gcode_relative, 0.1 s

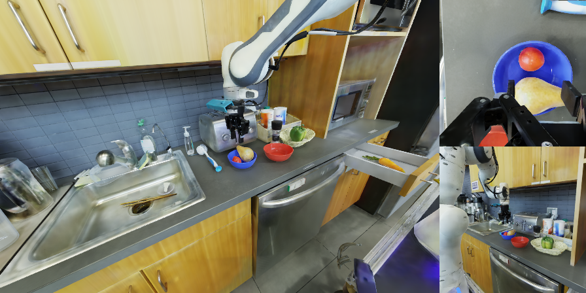R 557 250 295, 0 1 -100, 100 4 0, 54. Camera 76 559 538, 82 -38 -43, -46 -88 -11

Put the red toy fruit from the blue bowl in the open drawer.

G91 G1 X0.0 Y0.0 Z0.0 A0.0 B0.0 C0.0 S54.2
